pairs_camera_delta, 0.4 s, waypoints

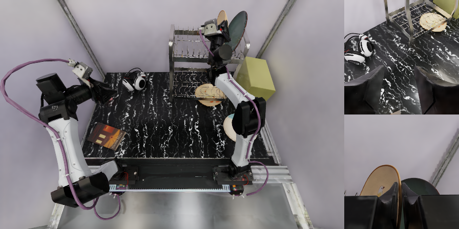R 235 -416 652, 14 -99 -9, 74 17 -65, 7. L -265 -113 616, 63 -55 56, 77 54 -34, 51. Camera 853, -1 -51 -86

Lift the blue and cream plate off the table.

R: position x=+3 y=+3 z=-7 rotation rx=-0.6 ry=-0.8 rz=+0.9 grip=+20 | L: position x=+0 y=+0 z=+0 rotation rx=-0.1 ry=-0.1 rz=-0.1
